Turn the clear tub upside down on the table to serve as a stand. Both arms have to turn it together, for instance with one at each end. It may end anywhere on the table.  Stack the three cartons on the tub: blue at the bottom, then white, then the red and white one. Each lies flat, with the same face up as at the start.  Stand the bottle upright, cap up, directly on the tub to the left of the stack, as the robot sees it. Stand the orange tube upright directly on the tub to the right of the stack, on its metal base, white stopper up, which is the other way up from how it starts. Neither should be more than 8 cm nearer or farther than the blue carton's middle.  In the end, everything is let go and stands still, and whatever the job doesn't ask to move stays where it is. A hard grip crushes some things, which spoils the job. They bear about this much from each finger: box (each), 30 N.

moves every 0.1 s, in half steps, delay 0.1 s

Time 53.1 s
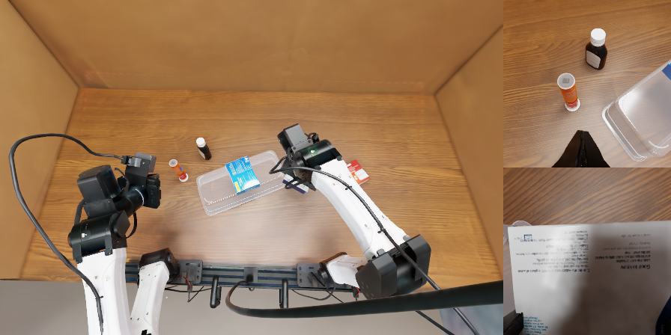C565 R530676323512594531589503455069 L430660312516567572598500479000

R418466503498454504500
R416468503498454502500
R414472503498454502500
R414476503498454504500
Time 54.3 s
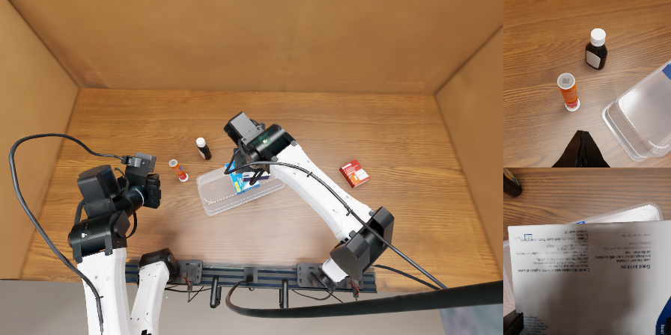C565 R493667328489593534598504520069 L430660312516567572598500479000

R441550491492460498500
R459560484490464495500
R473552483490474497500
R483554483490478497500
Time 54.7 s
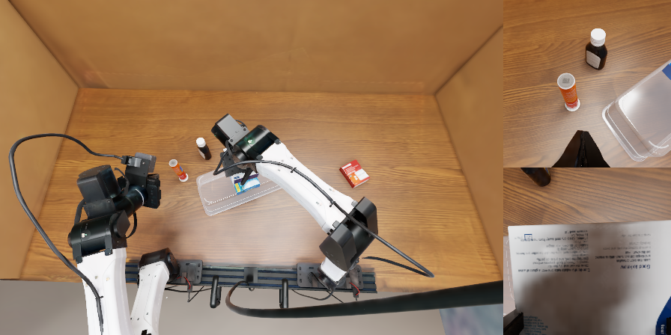C565 R486673328486594531593502536069 L430660312516567572598500479000

R489552487492482500500
R491552484492484500500
R499546488494494498500
R504536492496502500500
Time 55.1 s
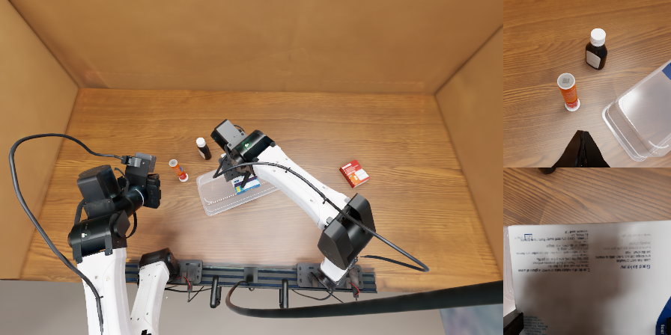C565 R485678328485594530591501542069 L430660312516567572598500479000

R506530496498508500500
R508528498498512500500
R508526498498510500500
R506528496498508500500
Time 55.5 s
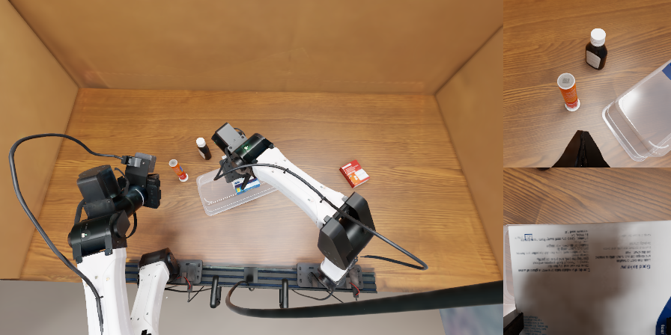C565 R485681329486594530592501540069 L430660312516567572598500479000

R506524494496506500500
R506520494
R504516494
R504516494
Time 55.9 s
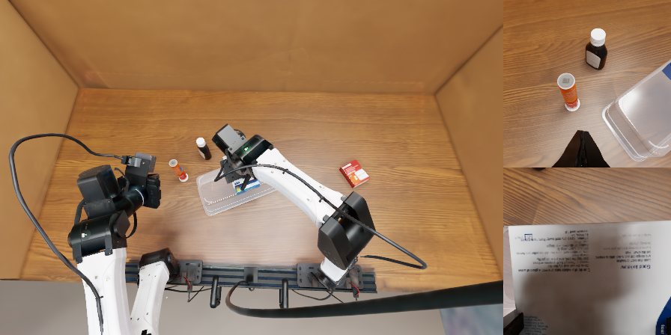C565 R485682329486594530592501539069 L430660312516567572598500479000

R504516494
R504516494
R504512496
R502506498
hold
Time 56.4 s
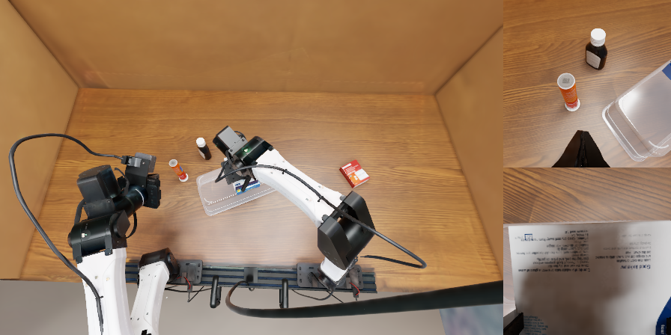C565 R486684328487595529593501537069 L430660312516567572598500479000

hold
hold
hold
R498498498500498500521 L500508504496494498540
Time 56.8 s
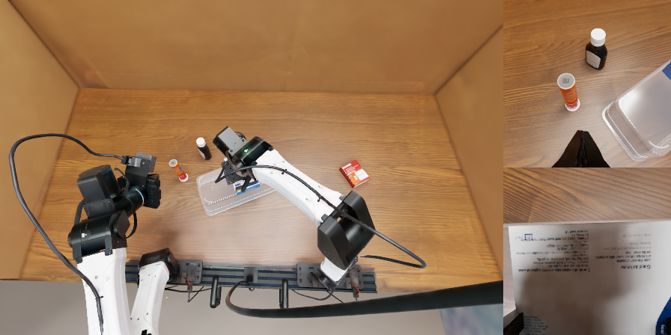C565 R486684328487595529593501537069 L430660312516567572598500479000

R498498498500498500521 L500518508492486496540
R500468498506500506511 L497530514492484496540
R502440496513500511500 L495542516490482499519
R504424496515500515500 L493552516486482499509
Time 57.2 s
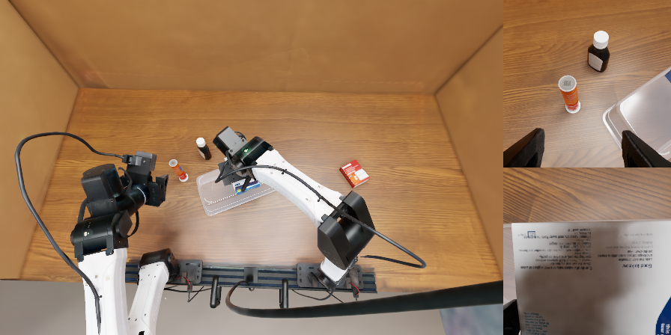C565 R486683328486594530593502537089 L430662314513568573599499484057

R506414494517500517500 L493552516486482499500
R508416492517500517500 L493552516488482501500
R507418490517500517500 L493552516490484501500
R520414497513496513500 L495546514490484501500
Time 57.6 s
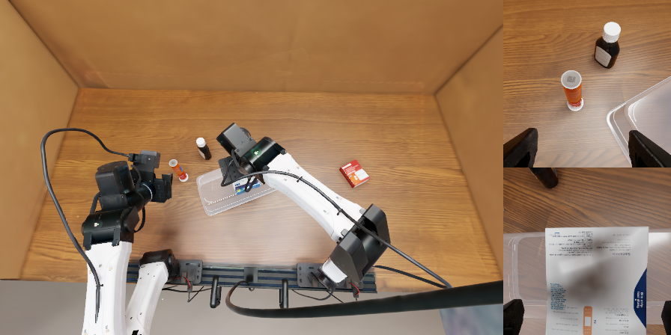C565 R487671327478590538593506537089 L430668317508570571600498490058

R532412504511492509500 L495542512490486501500
R537408512508488506500 L495538510492486500500
R549438509504488502500 L495538510492486502500
R558472499500488498500 L497540512492488502500
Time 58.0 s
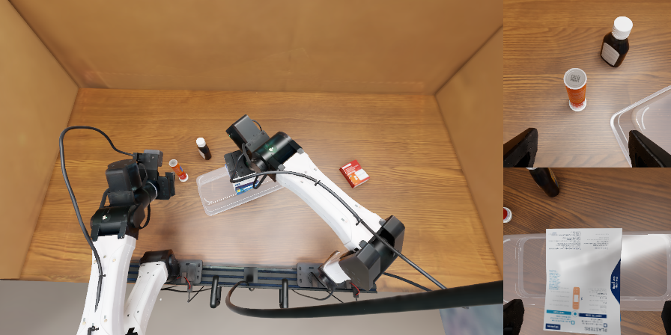C565 R492662328476589539592508539089 L430673319505572569600498496058

R561500489496490494500 L497538512492488502500
R566506494500490494500 L497540514492488502500
R570500500504490496500 L497542516494486502500
R576494504506490498500 L497542516494486502500
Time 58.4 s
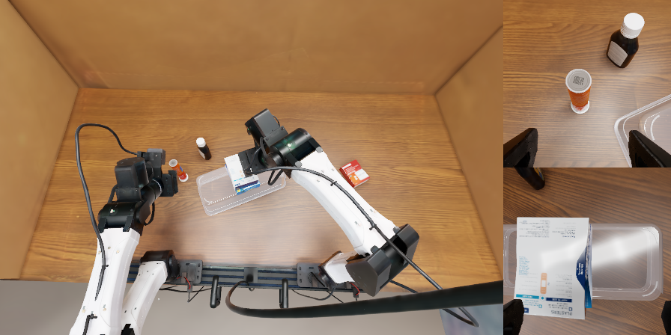C565 R503664328478591537592506540089 L430677323501573569600498500058

R578492504506488498500 L497542516492488502500
R578498502504488498500 L497536514494496502500
R576504502504486498500 L495532512494504504500
R574506500504486498500 L498528504494504504500
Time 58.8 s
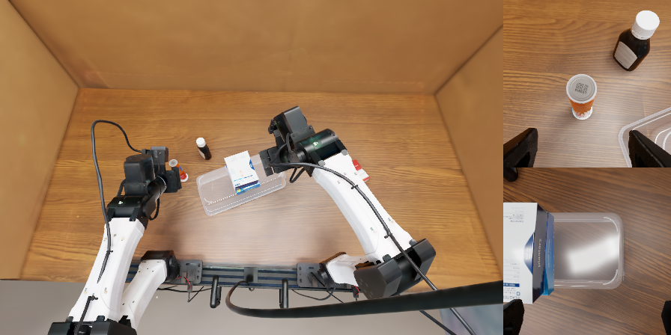C565 R517665329479591537591504540089 L429683326499575566600499503058

R572506500506486498500 L498516502496504504500
R572506500508486500500 L500512498
R572508500508486500500 L500512498
R572510500506486498500 L500512498
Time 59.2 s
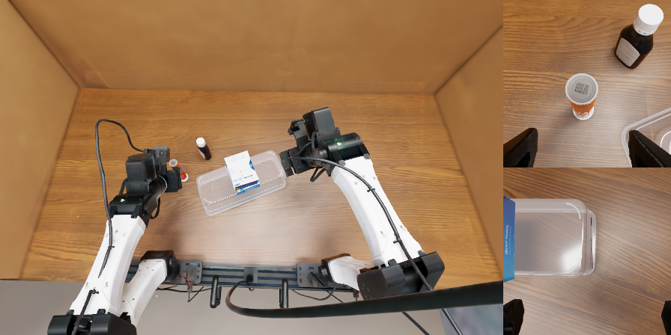C565 R531668330480590538591503541089 L429683326499575566600500502058

R570510500506484498500 L500512498
R564522504502484498500 L500510498
R560534507500484500500 L500506498
R542534506498486500500
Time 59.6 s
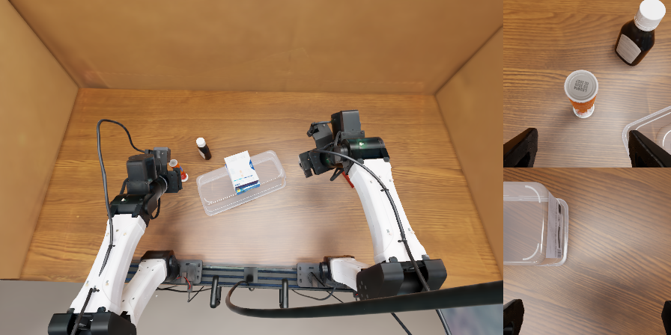C565 R544672331480590538590502543089 L429684326499576565600500501058

R546534503498486500500
R556532505500488502500
R570530504502490502500
R570532504504488502500
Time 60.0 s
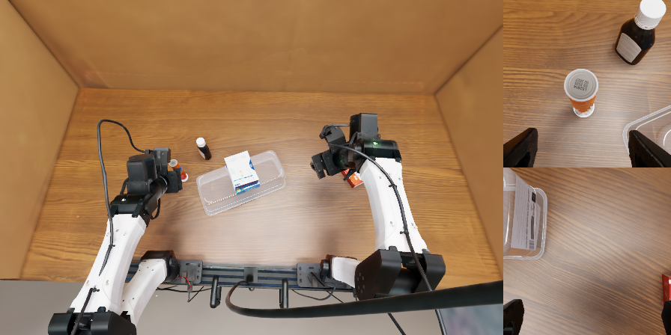C565 R555677332480590538590501543089 L429685326499576565600500501058

R568532504504486502500
R566532504506486502500
R566534504506486500500
R564536502506486500500
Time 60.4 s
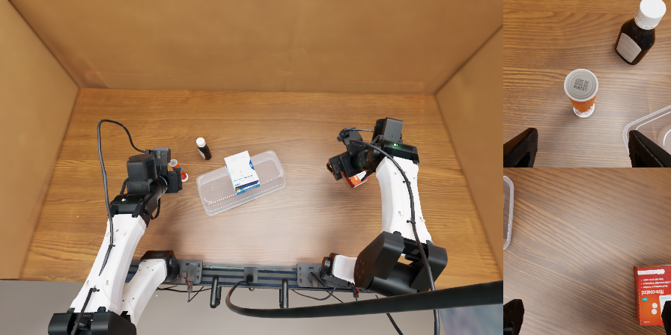C565 R568681333481589541590500544089 L429685326499576565600500501058

R564538502508486502500
R564540502508488502500
R562542502508488502500
R560544503508488502500
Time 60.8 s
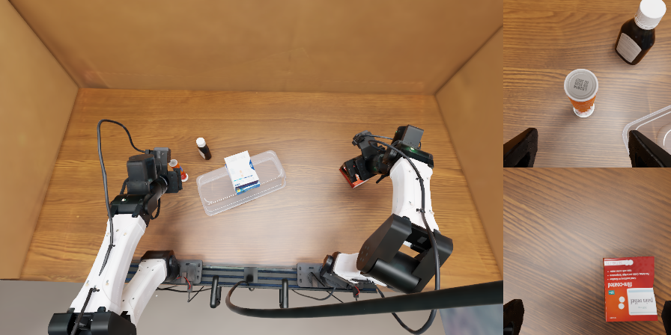C565 R581687334481588544589496545089 L429685326499576565600500501058

R536532500506488502500
R526534501506490502500
R522534503508490502500
R526540499506494502500
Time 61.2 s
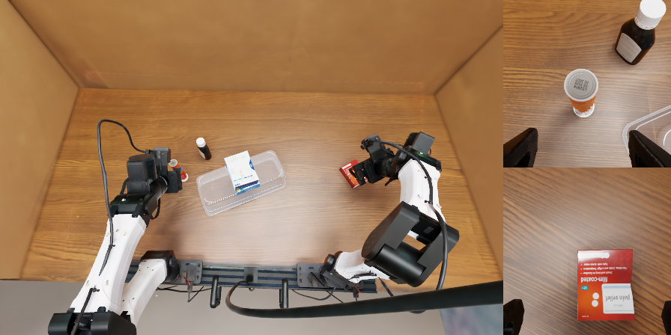C565 R588692335482586548588493547089 L429685326499576565600500501058

R516532495502494504500
R506528496502494504500
R502526500502494504500
R498530498500496504500
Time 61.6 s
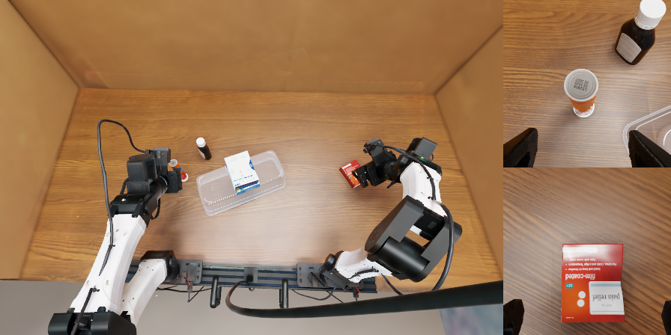C565 R590697335482585549588491548089 L429685326499576565600500501058

R498530496500496504500
R498526496
R498520496500496506500
R494518498496500504500
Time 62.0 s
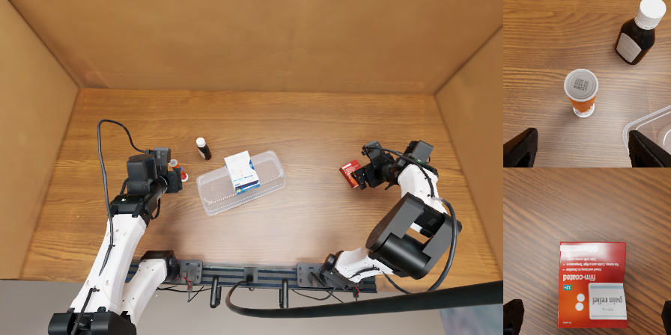C565 R590700335482585549587491548089 L429685326499576565600500501058

R488516499492504504500
R488514501492506502500
R492514498492504502500
R492512498494502502500
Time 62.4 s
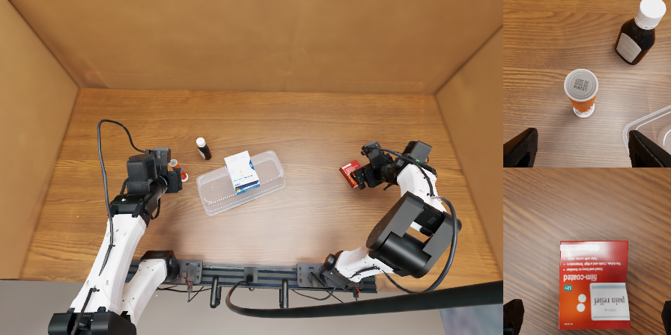C565 R590701335482586548588492546089 L429685326499576565600500501058

R494512498
R494510498
R494510498
R494510498
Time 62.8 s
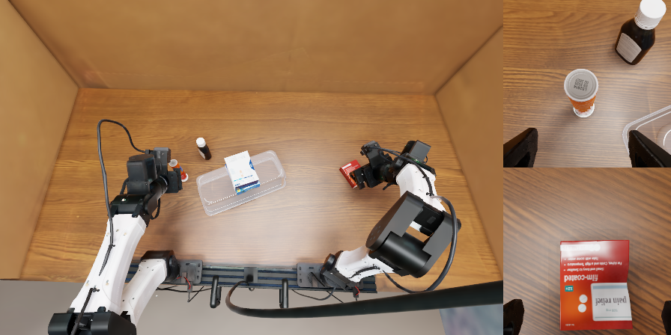C565 R590701335482587547589493546089 L429685326499576565600500501058

R496506498
R498504498
hold
hold
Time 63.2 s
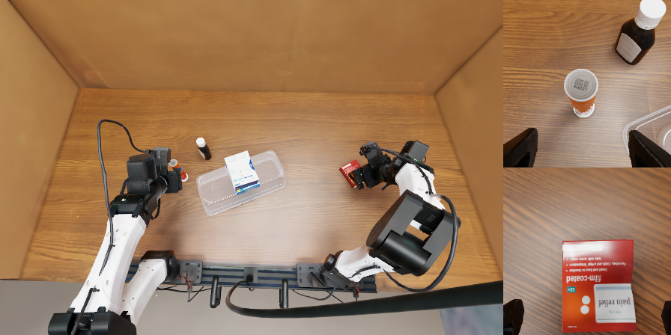C565 R590702335482587546589494546089 L429685326499576565600500501058

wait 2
R500510506 L499508510
R503520514500502502500 L497516518
R505528522 L495524520
R505530524502504502500 L493528520
R503526518 L495530522
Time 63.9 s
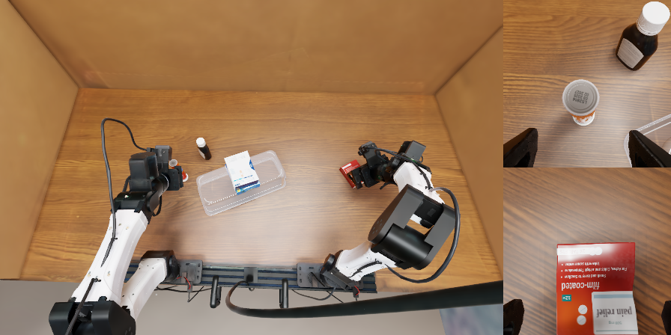C565 R590707338481587546589495546089 L429687330499575566600500501058

R500526508498502502500 L495534524
R500526502496502504500 L497538522
R502526502496502502500 L497536522
R502514504 L497526512
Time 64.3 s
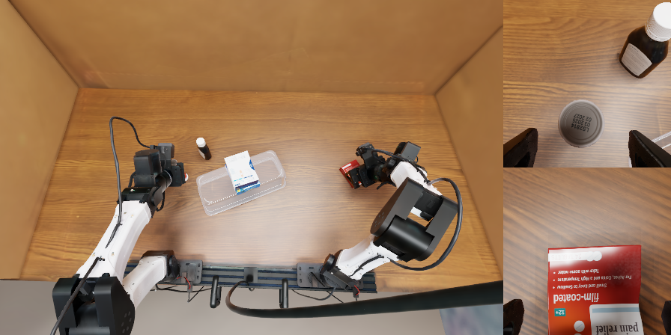C565 R590711338480587545589497545089 L429692334499575566600500502058

R502514504498500502500 L497522510
R502514504 L497518512
R504514506 L497518512
R504510508500500500500 L496518508
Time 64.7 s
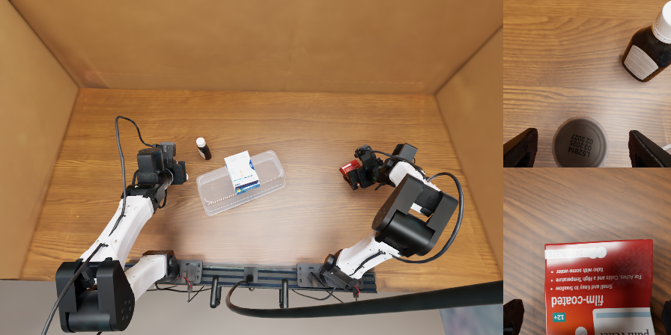C565 R590715338479588542589500545089 L429695337499575566600500502058

R504512506 L496516508
R504512506 L496514506
R504510508 L496510502
R504510506500500500500 L496506500
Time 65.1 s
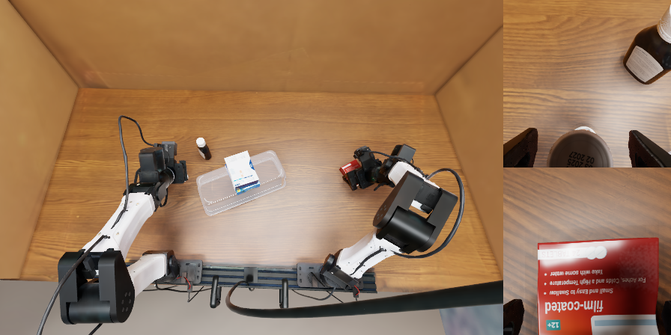C565 R590717338479588542589501545089 L429697338499575566600500502058

R502508504 L496504500
R502504504 L498504500
R504496506 L498504500
R504494506 L496504500
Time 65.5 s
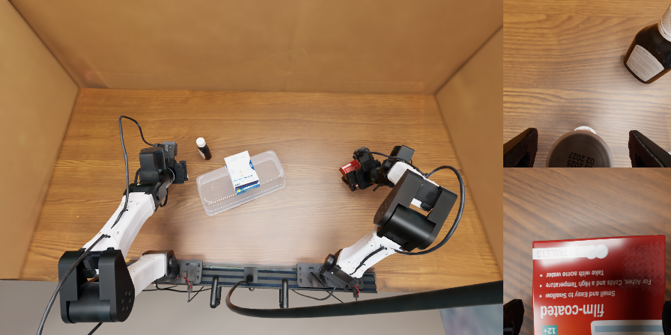C565 R590719338478589541589502545089 L429697338499576565600500501058

R504494506
R504496506
R504494506
R504496506
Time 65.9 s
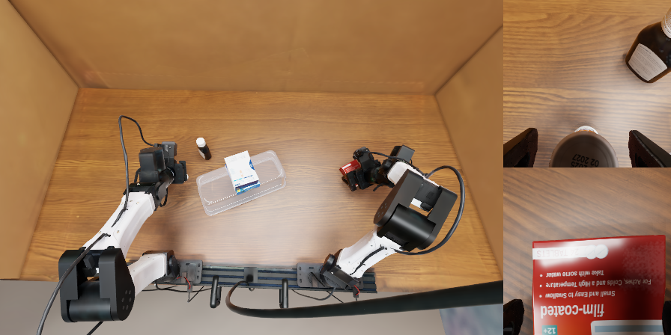C565 R590719338478589541589502545089 L428697338498576565600501501058

R504496506
R504496506
R504496506
R504496506
R502496506
R502496506
R502496504
R502496504
R502498502
hold
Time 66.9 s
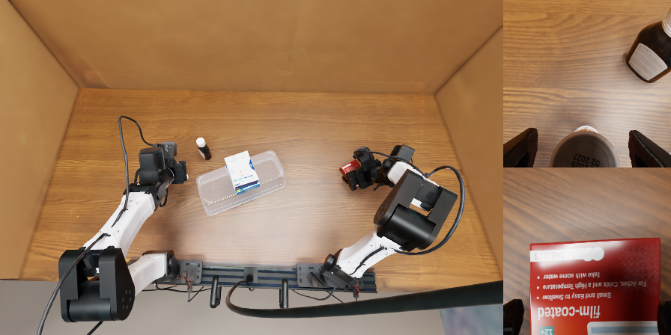C565 R590718338478588542589501545089 L428697338499576565600501501058

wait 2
R500500500500500500495
R500500500500500500495
R500500500500500500494
R500500500500500500494
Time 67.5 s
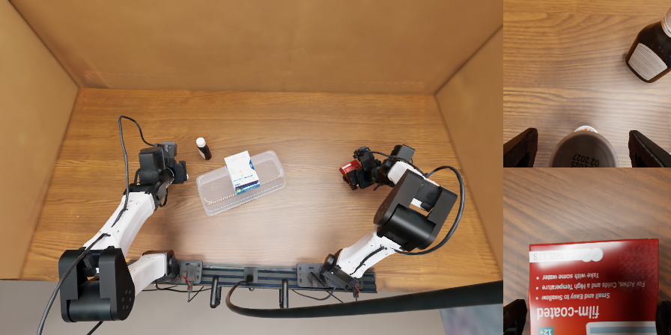C565 R590718338478588542589501545083 L428697338499576565600501501058

R500500500500500500494
R500500500500500500494
R500500500500500500494
R500498500500500500494
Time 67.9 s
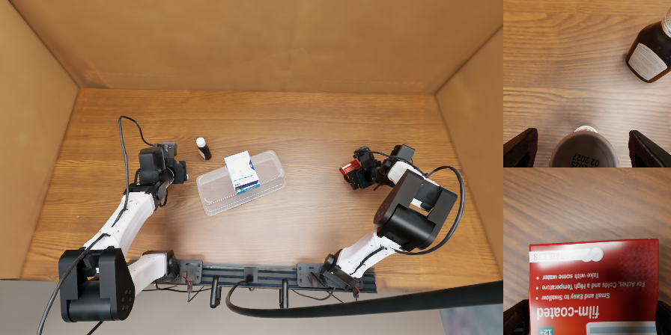C565 R590718338478588542589501545074 L428697338499576565600501501058

R500500500500500500494
R500500500500500500494
R500500500500500500494
R500500500500500500494
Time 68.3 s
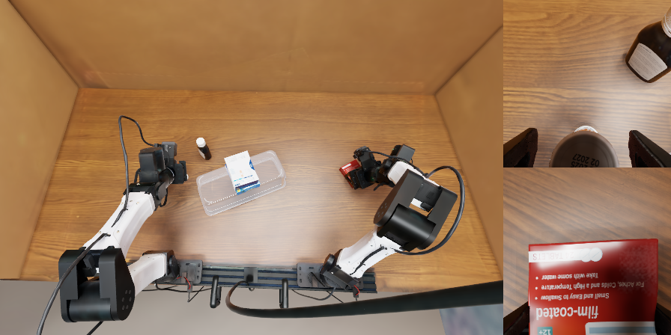C565 R590718338478588542589501545066 L428697338499576565600501501058

R500500500500500500494
R500500500500500500494
R500500500500500500494
R500500500500500500495
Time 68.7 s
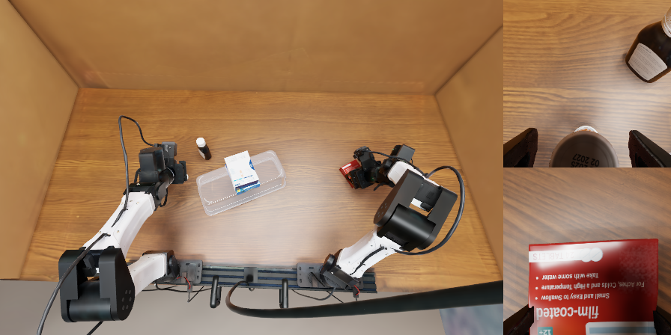C565 R590718338478588542589501545064 L428697338499576565600501501058

R500500500500500500507
R507456512506500498500
R513412521510500493500
R499374524514500491500
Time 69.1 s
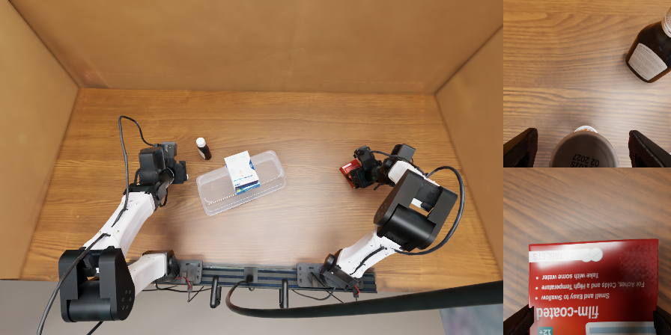C565 R590716339478589540589502545064 L428697338499576565600501501058

R485346523519500489500
R456386500512502493500
R439440477502502502500
R438484461492504506500
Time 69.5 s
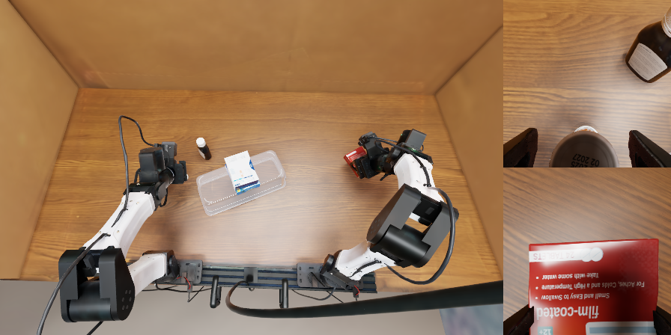C565 R586696342482586548589494546064 L428697338499576565600501501058

R431492456488506509500
R428476462492506504500
R422458470496506502500
R422456472498506502500
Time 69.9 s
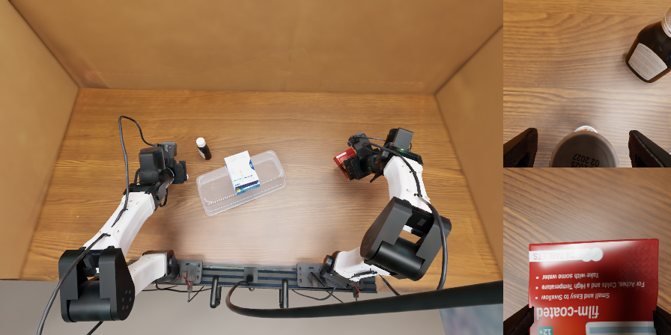C565 R576694339480587544589498546064 L428697338499576565600501501058

R422464470496508502500
R424470468494510502500
R427448482502510502500
R434424498510510501500
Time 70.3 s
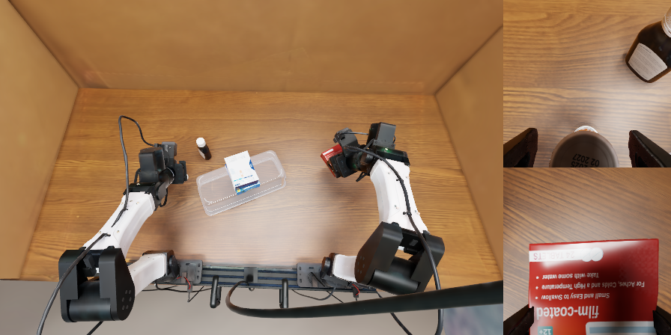C565 R563686337479587545589497546064 L428697338499576565600501501058

R434428496508510502500
R432432496508512502500
R455456490504512502500
R457462488502512502500
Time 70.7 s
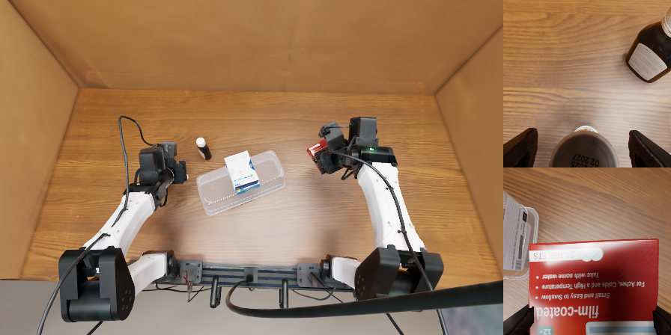C565 R548676337479585548589497545064 L428697338499576565600501501058

R451460485502512502500
R459462488504508502500
R457456488506510502500
R449456487504510502500
